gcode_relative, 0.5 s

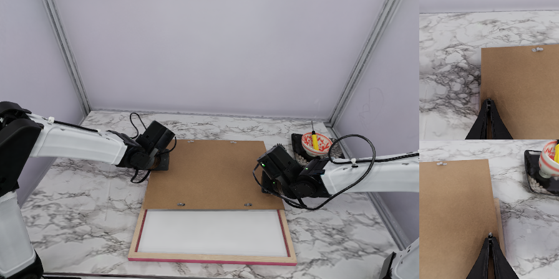R 311 -194 73, 70 -4 -72, -5 -100 1, 7. L 379 185 75, 69 3 -72, 2 -100 -2, 7. Camera -167 24 640, 76 -2 -65, 1 -100 4

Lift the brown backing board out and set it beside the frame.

T1 G91 G1 X72.3 Y4.7 Z1.9 A0.2 B-0.2 C-0.2 S0.0
T2 G91 G1 X66.1 Y3.2 Z3.6 A0.1 B0.0 C-0.1 S0.0
